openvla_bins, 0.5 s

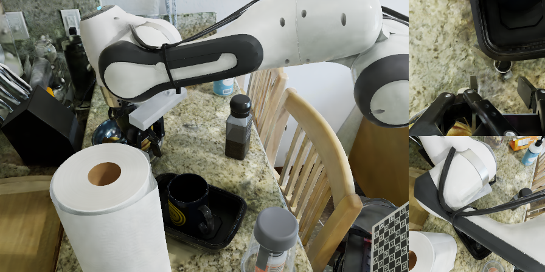R -128 57 808, 18 81 56, -58 55 -60, 54. Camera 628, 0 -77 -63

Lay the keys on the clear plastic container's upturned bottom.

126 131 129 128 130 128 157
